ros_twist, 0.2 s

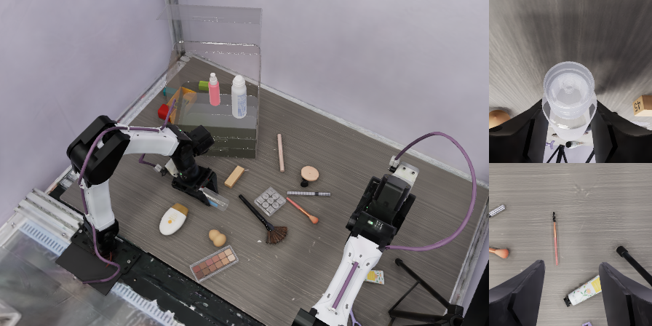R 372 -309 227, 77 -1 -64, -1 -100 1, 51. L 280 139 17, -1 -27 -96, 100 0 -1, 37. Camera -231 -288 1215, 47 28 -84, 51 -86 0

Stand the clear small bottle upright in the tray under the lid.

right_twist: {linear: {x: 0.000, y: 0.000, z: 0.000}, angular: {x: 0.00, y: 0.00, z: 0.00}}
right_gripper: {position: 0.052}
left_twist: {linear: {x: 0.006, y: 0.014, z: 0.112}, angular: {x: 0.26, y: 0.01, z: -0.13}}
left_gripper: {position: 0.018}
